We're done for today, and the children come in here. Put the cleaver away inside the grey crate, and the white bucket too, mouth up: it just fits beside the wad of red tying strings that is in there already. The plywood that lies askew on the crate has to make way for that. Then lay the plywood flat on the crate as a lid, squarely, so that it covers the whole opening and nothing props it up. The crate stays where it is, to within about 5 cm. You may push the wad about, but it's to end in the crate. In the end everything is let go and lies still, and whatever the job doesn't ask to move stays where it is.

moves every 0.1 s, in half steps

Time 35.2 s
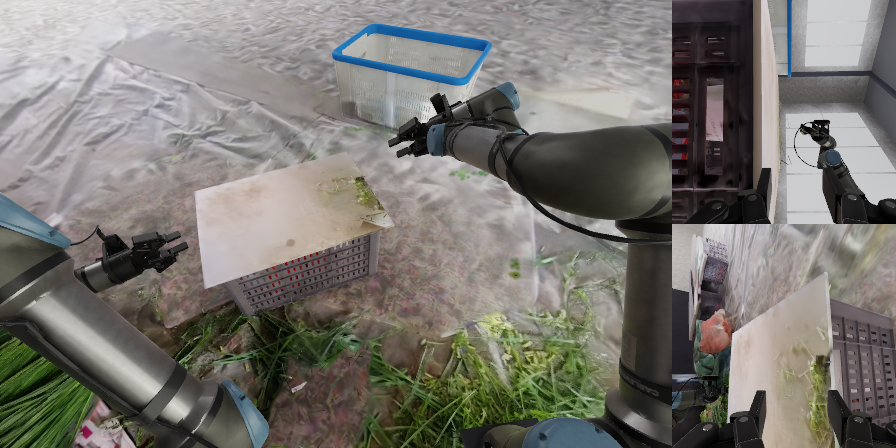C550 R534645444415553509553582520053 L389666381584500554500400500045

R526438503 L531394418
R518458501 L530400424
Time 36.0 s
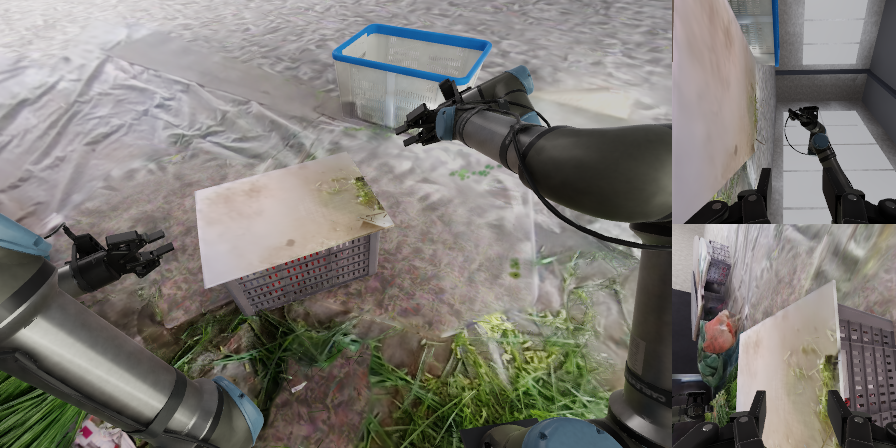C550 R538637444415553509553582520053 L394645364584500554500400500045

hold
hold
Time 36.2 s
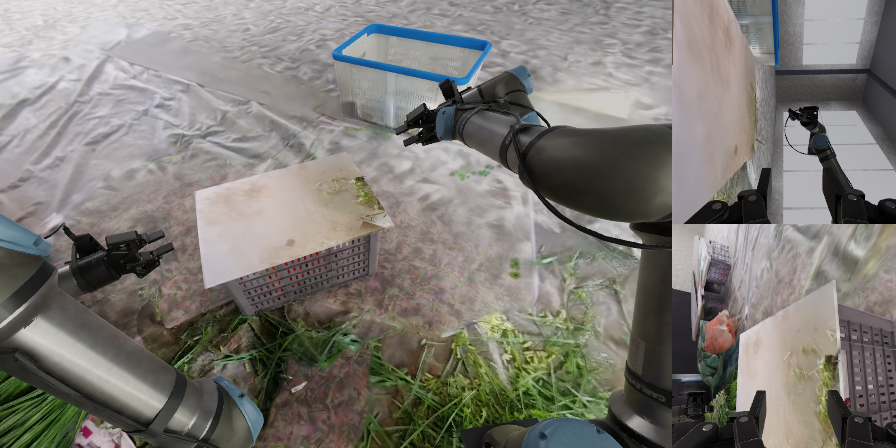C550 R538637444415553509553582520053 L394645364584500554500400500045

hold
hold
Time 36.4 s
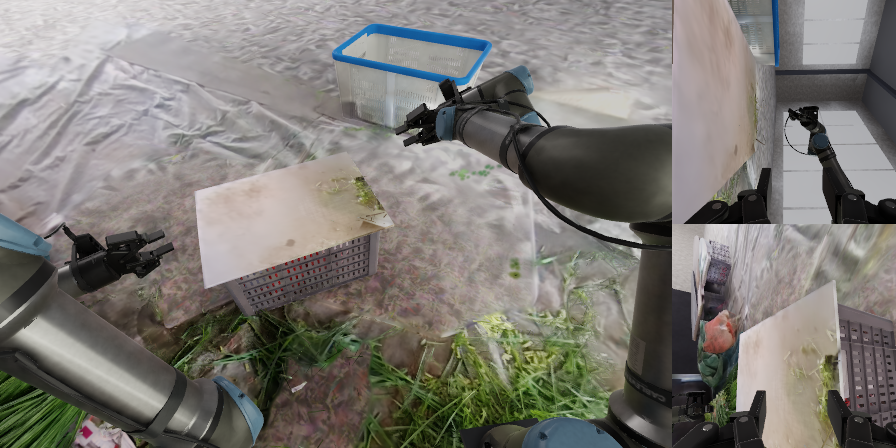C550 R538637444415553509553582520053 L395645364584500554500400500045

hold
hold
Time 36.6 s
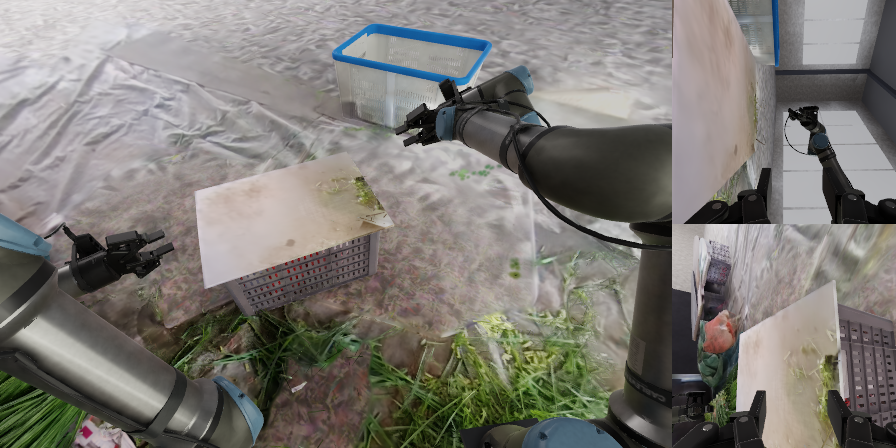C550 R538637444415553509553582520053 L395644364584500554500400500045

hold
hold
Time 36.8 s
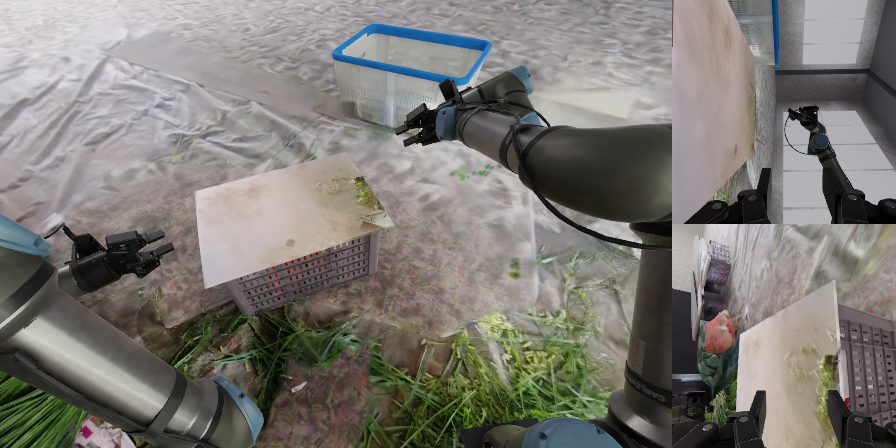C550 R538637444415553509553582520053 L395644364584500554500400500045

hold
hold
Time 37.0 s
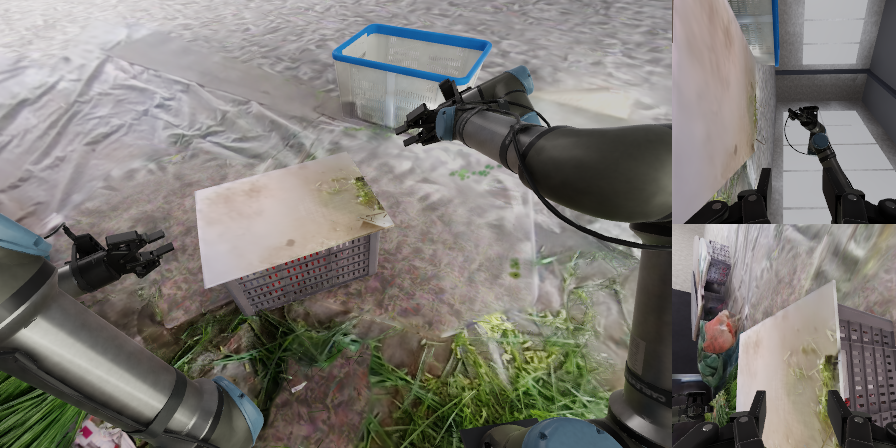C550 R538637444415553509553582520053 L395644364584500554500400500045

done
